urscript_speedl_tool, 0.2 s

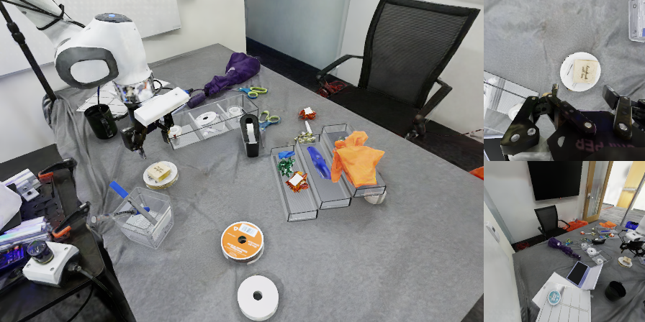R -270 510 616, 0 100 -2, -64 -1 -77, 80. Camera 613, -3 68 73, 100 5 0

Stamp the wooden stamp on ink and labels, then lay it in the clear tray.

speedl(in_tool([0.022, 0.016, 0.005, 0.00, 0.00, 0.00]), a=5)
rq_move(24)
